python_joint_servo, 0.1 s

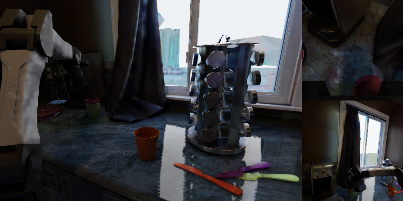R joints 38 120 102 -25 2 -1, 439 331 121, 60 41 -69, 60 -80 5, 29. Camera -81 -337 297, 85 46 -26, 47 -88 -2
arm.servo_j([0.662, 2.097, 1.772, -0.440, 0.043, -0.024])
arm.gripper.move(0.029)

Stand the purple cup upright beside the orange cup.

arm.servo_j([0.666, 2.120, 1.783, -0.423, 0.066, -0.004])
